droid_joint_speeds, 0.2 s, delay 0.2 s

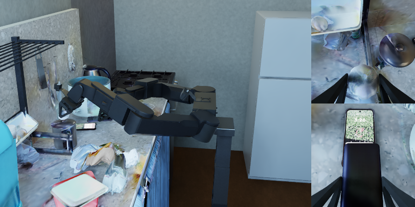R joints -89 25 83 -94 -79 -53 65, 688 -75 57, 59 15 -79, 26 -97 1, 64. L joints 114 -42 -93 69 96 19 -72, 731 305 227, 60 -9 -80, -14 -99 0, 50. Torso joints 120. Base. Camera 100 1727 822, 14 -93 -34, -99 -15 0

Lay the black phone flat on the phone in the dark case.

[0.00, -0.06, 0.00, 0.14, 0.00, 0.07, -0.02, 0.76, 0.00, 0.00, 0.00, 0.00, 0.00, 0.00, 0.00, 0.93, 0.000, 0.000, 0.000, 0.00]
